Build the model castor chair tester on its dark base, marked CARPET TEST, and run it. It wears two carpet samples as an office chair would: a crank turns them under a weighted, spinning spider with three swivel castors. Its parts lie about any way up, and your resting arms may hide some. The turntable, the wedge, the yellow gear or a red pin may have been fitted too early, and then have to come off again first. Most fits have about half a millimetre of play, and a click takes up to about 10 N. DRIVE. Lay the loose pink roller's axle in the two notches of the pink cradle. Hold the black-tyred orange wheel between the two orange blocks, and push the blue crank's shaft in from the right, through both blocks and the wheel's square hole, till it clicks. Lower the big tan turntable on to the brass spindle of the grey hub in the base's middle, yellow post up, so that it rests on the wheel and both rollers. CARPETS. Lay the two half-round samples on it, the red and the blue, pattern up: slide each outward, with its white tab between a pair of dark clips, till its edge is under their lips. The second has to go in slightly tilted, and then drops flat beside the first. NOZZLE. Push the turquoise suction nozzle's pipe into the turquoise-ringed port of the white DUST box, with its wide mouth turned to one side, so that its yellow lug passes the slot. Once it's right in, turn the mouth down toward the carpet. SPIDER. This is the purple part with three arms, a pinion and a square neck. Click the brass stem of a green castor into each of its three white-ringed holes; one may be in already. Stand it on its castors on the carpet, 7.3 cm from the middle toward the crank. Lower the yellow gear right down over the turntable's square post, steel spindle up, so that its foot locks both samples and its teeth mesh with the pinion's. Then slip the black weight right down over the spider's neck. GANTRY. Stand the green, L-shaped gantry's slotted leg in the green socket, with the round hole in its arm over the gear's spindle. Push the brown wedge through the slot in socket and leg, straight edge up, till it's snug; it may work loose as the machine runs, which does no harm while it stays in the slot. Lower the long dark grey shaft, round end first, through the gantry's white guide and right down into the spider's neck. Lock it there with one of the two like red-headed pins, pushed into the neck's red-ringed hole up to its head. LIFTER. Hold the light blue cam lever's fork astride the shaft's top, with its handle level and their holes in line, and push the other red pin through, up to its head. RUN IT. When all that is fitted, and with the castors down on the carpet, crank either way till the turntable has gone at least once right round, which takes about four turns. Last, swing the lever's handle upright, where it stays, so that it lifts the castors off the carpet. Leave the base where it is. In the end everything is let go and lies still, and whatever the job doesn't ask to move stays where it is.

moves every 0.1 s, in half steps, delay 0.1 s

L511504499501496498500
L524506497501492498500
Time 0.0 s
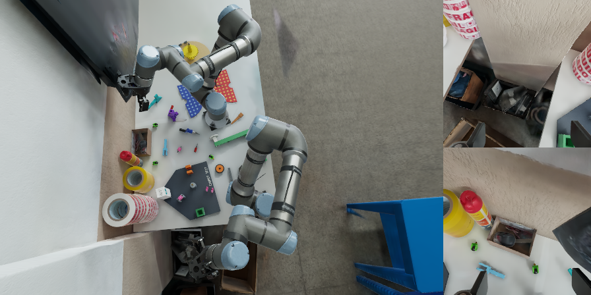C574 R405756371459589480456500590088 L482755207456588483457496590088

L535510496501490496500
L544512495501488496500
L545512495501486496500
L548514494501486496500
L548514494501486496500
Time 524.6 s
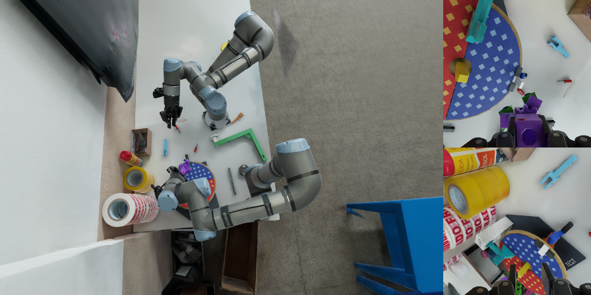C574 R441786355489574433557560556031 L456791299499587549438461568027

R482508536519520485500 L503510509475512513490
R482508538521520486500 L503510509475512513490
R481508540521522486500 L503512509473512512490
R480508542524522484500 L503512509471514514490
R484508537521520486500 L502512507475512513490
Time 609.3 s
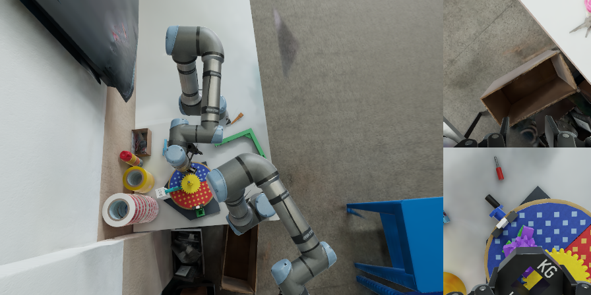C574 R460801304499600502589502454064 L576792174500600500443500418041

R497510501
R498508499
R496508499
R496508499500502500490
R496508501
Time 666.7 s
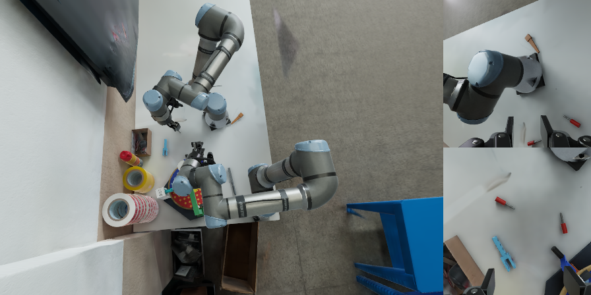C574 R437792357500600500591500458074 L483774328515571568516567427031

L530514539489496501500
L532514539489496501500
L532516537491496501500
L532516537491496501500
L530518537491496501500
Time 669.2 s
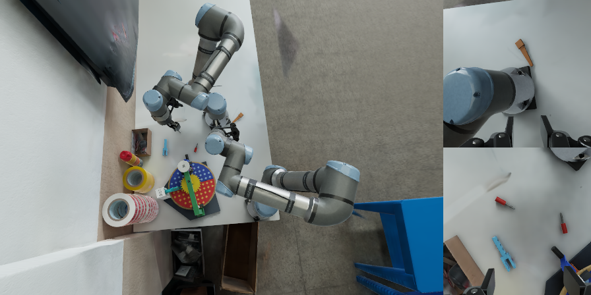C574 R437792357500600500591500458074 L504788354507586551525548416031

L529526534491494501500
L529526534491494501500
L529528534492494500500
L530528532492494500500
L530528532492494500500
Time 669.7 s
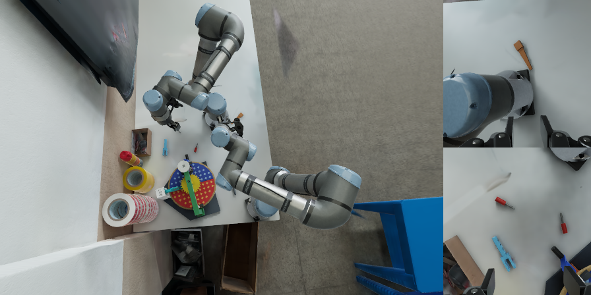C574 R437792357500600500591500458074 L508792359505588547528544414031

L530528532492494500500
L530528532492496500500
L530526532492496500500
L528528532492496500500
L528528532491494501500
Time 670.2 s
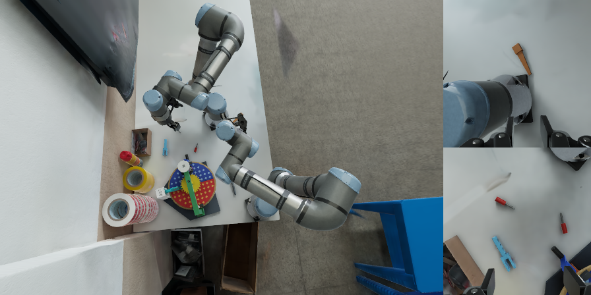C574 R437792357500600500591500458074 L512796364504590543530540413031

L528530532491494501500
L528530532491494501500
L528530532492494500500
L528530532492494500500
L526530531492494500500
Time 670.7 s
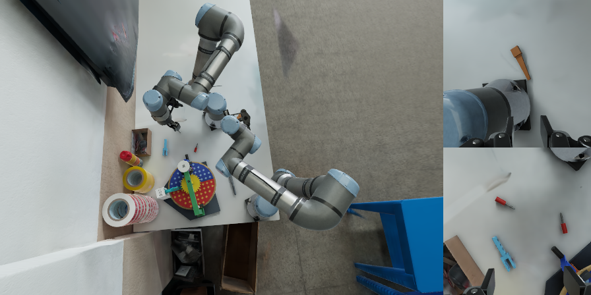C574 R437792357500600500591500458074 L516800368503592539533536413031

L525530533494492500500
L525530533494492500500
L523530532492492500500
L523530532492492500500
L523530532492492500500
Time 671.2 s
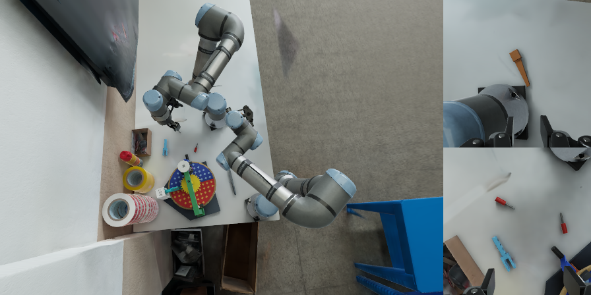C574 R437792357500600500591500458074 L520805373502594535537532413031

L523530532492492500500
L524532531492492500500
L524532531492492500500
L522532530491492501500
L522532530492492500500
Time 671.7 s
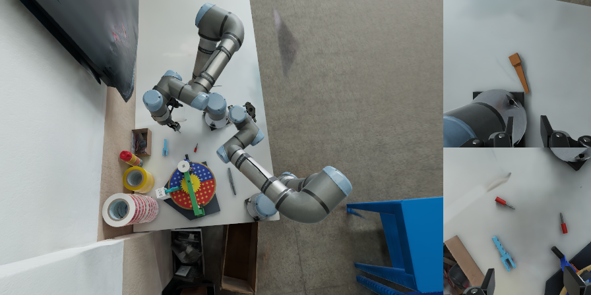C574 R437792357500600500591500458074 L523809377501595531541528413031

L520534531492490500500
L518534531490490499500
L518536531490490499500
L518536531490490499500
L518536531490488499500
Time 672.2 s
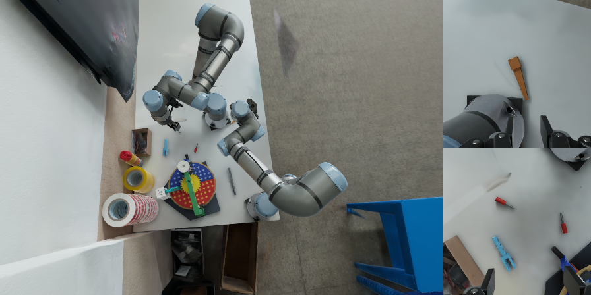C574 R437792357500600500591500458074 L526815382500597526545523414031

L518536529490488499500
L518536529492488500500
L514538528490488499500
L512538527490488499500
L510540528490486497500
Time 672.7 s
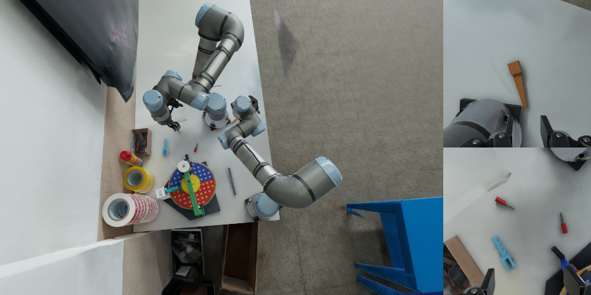C574 R437792357500600500591500458074 L528821386499598520551518416031

L508540528490486497500
L509538526490486497500
L507536523490486497500
L508534521490488497500
L507532519490488497500
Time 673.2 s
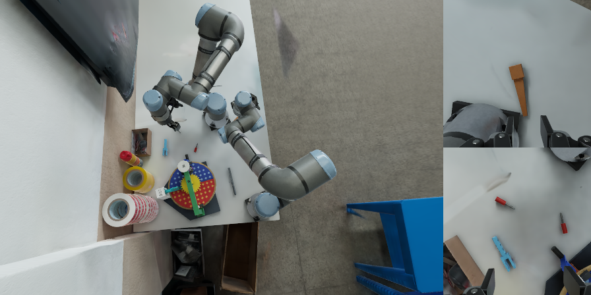C574 R437792357500600500591500458074 L529826389499599515557513419031

L506524514492492498500
L502522513494492498500
L501520511494492498500
L499520510494492498500
L497520510494492498500
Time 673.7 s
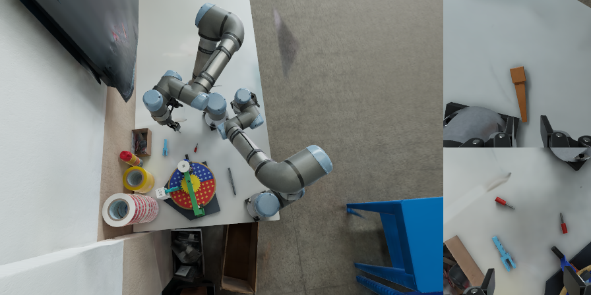C574 R437792357500600500591500458074 L529831392500599511562509422031

L498518508494492498500
L498516508494492498500
L498514506496492499500
L500514506496494499500
L500512506496494499500
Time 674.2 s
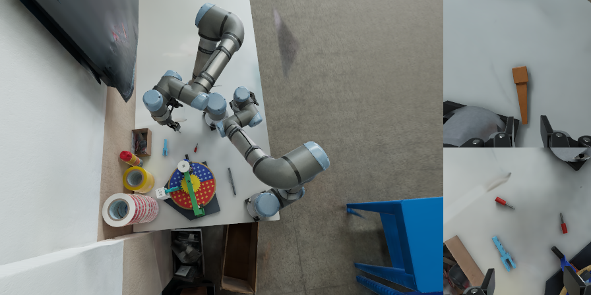C574 R437792357500600500591500458074 L529834393500600508565506424031

L500512506496496499500
L500510506496496499500
L501508504
L501508504499496497500
L501508504
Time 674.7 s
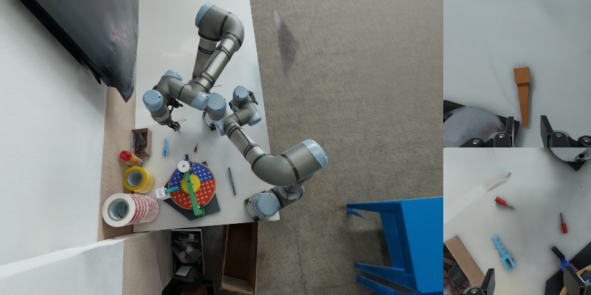C574 R437792357500600500591500458074 L528835394501600506567504426031

L499508504499496497500
L499508504
L499506504498496499500
L499506504
L499506504498496499500
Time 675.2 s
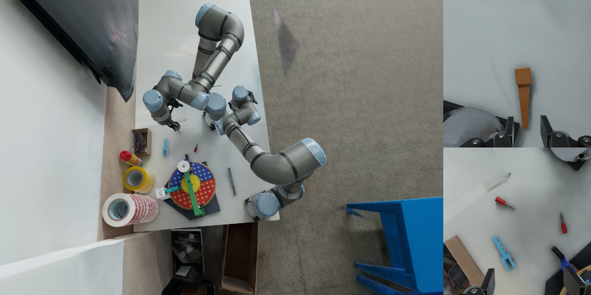C574 R437792357500600500591500458074 L528836394502600505569503427031

L499508504
L499508504496496499500
L501506503
L501504503
hold
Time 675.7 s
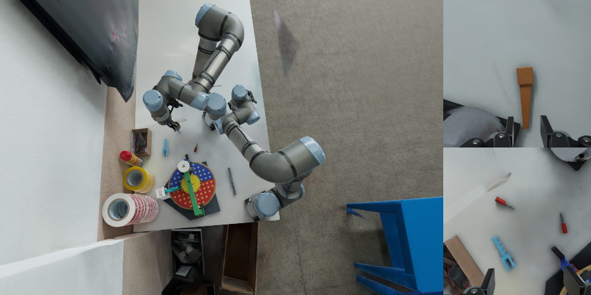C574 R437792357500600500591500458074 L528838395502600504570502429031

hold
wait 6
L500512500
L500524500
L502534501
L502542501
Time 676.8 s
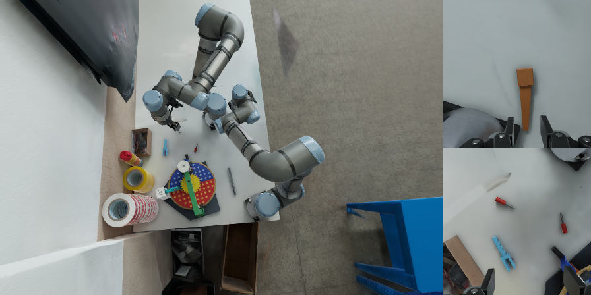C574 R437792357500600500591500458074 L528839395502600504570501429031

L502540501
L502540501503502499500
L502540501
L502538501
L500536500
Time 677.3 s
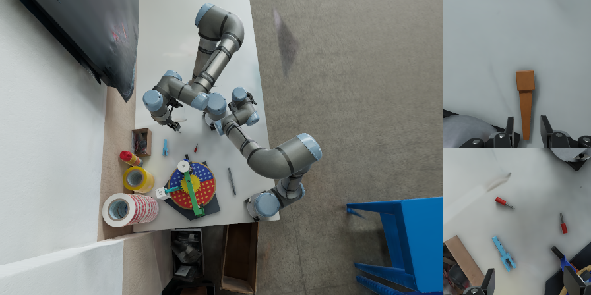C574 R437792357500600500591500458074 L528845395502600504570501428031

L500534500
L500530500
L500524500
L500520500
L501520498
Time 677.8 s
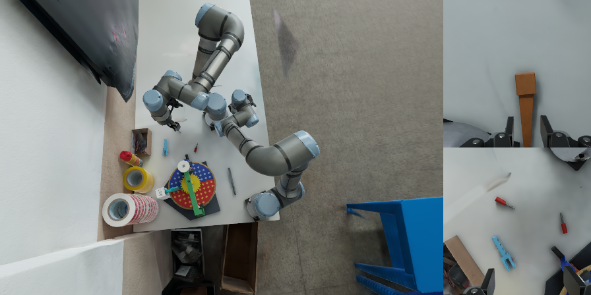C574 R437792357500600500591500458074 L529849395502600505570502428031

L501518498
L500518500
L500518500
L500516500
L500516500
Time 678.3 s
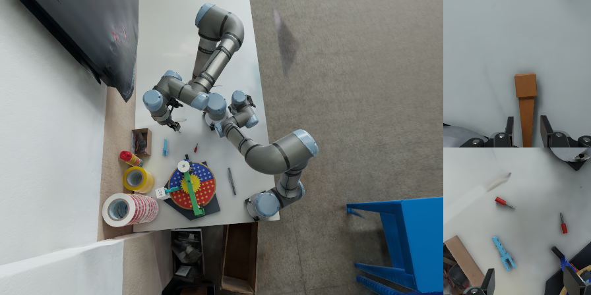C574 R437792357500600500591500458074 L529852395502600505570502428031

L500514500
L500514500
L500512500
L500510500
L501510498
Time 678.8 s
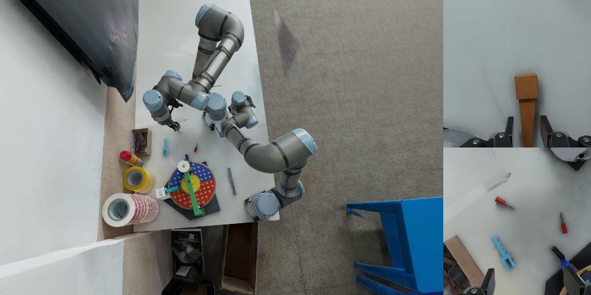C574 R437792357500600500591500458074 L529854395502600505570502428031

L501510498
L501510498
L500510500
L500510500
L500510500
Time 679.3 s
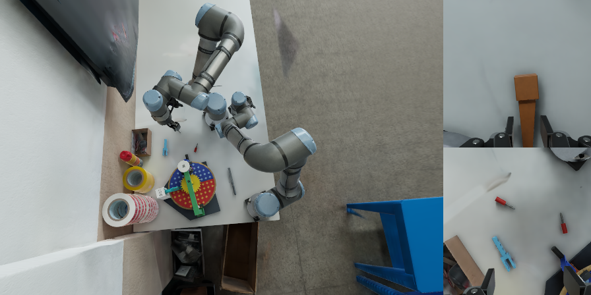C574 R437792357500600500591500458074 L529855395502600505570502428031

L500508500
L500508500
L500508500
L501506498
L501504498
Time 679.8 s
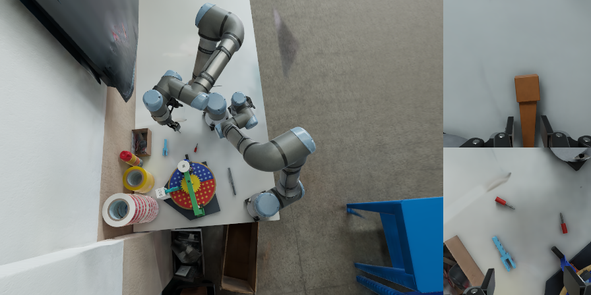C574 R437792357500600500591500458074 L529856395502600505570502428031

L501504498500500500469
L500502500500500500469
L500502500500500500469
hold
L500500500500500500477
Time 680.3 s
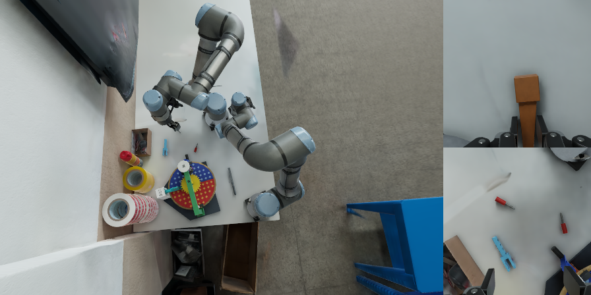C574 R437792357500600500591500458074 L529857395502600505570502428019

L500500500500500500485
L500500500500500500485
L500500500500500500485
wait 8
L501488498
L501476498
L501464498
L500454500
L499450502
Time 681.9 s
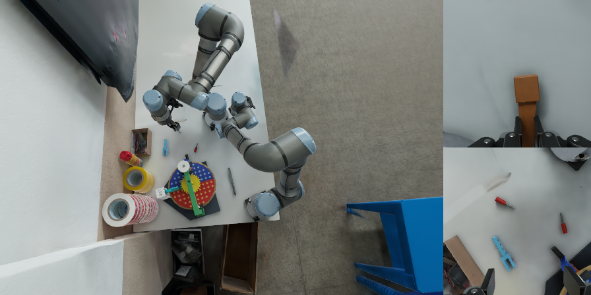C574 R437792357500600500591500458074 L529855395503600504570501428015

L500452494
L498452487504502499490
L498454480506502500490
L497456476506502500490
L498458472508502500490
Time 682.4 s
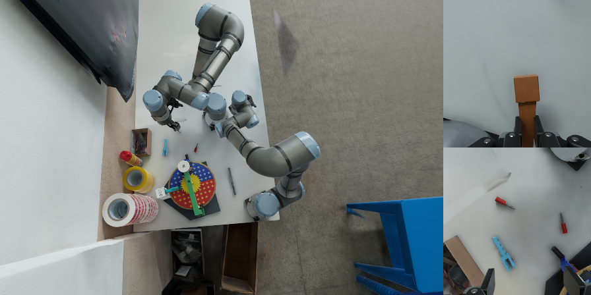C574 R437792357500600500591500458074 L529848394503600505569502428015

L499458470508504500490
L499466477506502500490
L495468475506504500490
L494470473506504500490
L493470468509504499490
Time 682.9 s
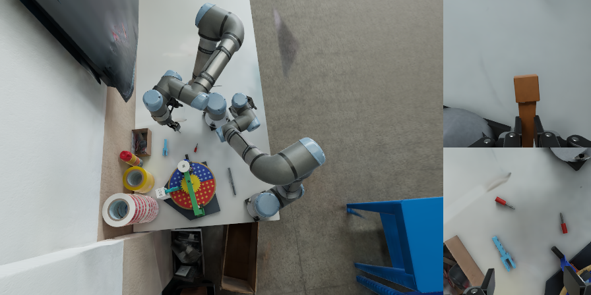C574 R437792357500600500591500458074 L529843390503600509568505427015

L492468464509504499490
L492468464509504499490
L491468463511504499490
L491468463511504499490
L491468463509504499490
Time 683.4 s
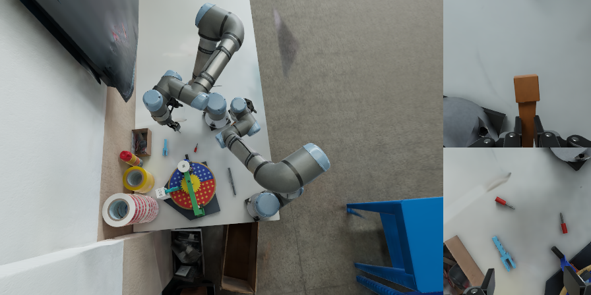C574 R437792357500600500591500458074 L528838385504599513567507426015

L490468465509504499490
L488468465508504500490
L486468464509504499490
L486468464509506499490
L484468464507506498490
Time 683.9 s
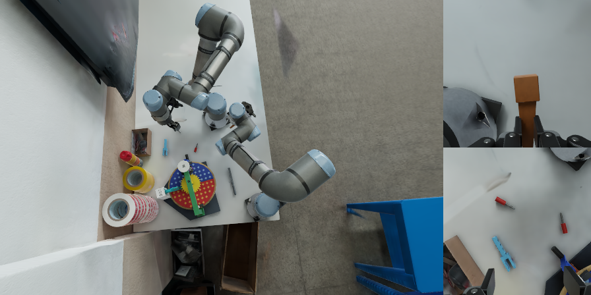C574 R437792357500600500591500458074 L526834379505598517565510425015

L484468464507506498490
L484468464506506500490
L484468464506504500490
L484468465506504500490
L484468465507504498490
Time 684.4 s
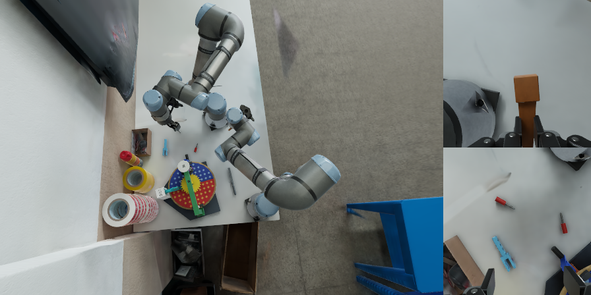C574 R437792357500600500591500458074 L524829374506598521563512423015

L482468465507504498490
L482468465507506498490
L479468466507506498490
L479468466507506498490
L479468466507506498490
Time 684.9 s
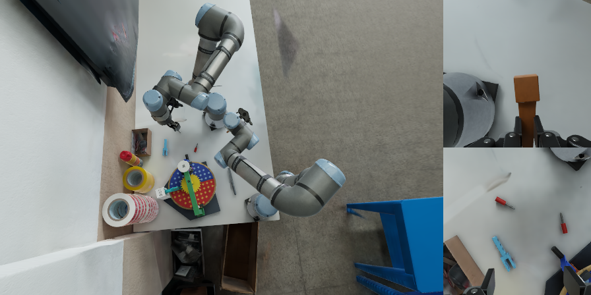C574 R437792357500600500591500458074 L521825369508597524561514422015

L481470467505504497490
R502496494497496501460 L479470466504504499490
R505492491497494503460 L479470468504504499490
R507488485494490506460 L477470468504504499490
R507484483493488508490 L477468468505506497490
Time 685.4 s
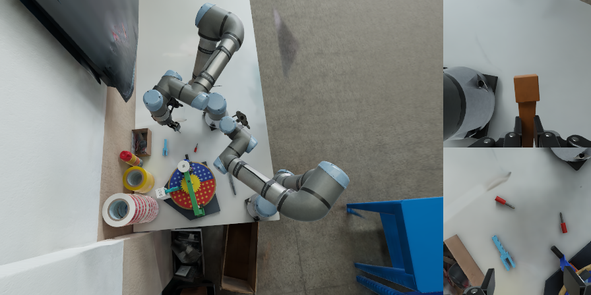C574 R438792356500600499591500458071 L518820364509596526559516421015

R508484482493486508461 L477468468505506497490
R510484482493486508477 L477466468505506497490
R510484480493486508492 L476466469505506497490
R510484482493488508493 L476468469504504499490
R510484482493488508500 L476468469504504499490
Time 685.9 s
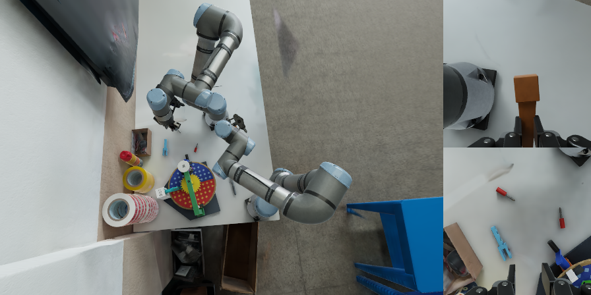C574 R439789354496600496593502465030 L515816359512595528557517419015

R510484482493488508500 L474468469504504499490
R510482480493488508500 L474468469505506497490
R510482480493486508500 L474468469505506497490
R510482480493486508500 L474466469505506497490
R510482480493486508500 L474466471505506497490
